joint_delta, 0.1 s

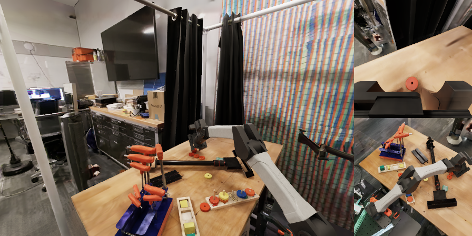R joints -22 146 130 -23 5 3, 603 -250 22, 69 -36 -63, -46 -89 1, 56. Camera 62 454 470, 69 -68 -24, -71 -71 -2

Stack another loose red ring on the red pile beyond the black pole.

R514382397506499502499
